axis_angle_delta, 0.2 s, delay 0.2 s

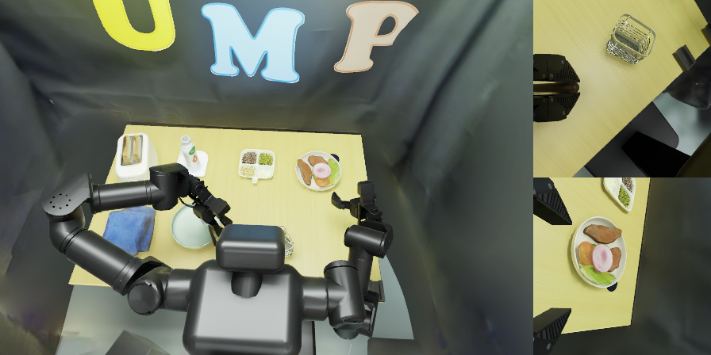R 484 -348 144, 80 20 -57, 25 -97 0, 108. L 270 104 172, -19 -39 -90, -80 59 -9, 15. Camera -180 -42 1266, 53 1 -85, 4 -100 1

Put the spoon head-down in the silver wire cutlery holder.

left position: 1.1 -7.9 4.9; rotation: -0.57 0.34 0.75 15.3; gripper: 0.0
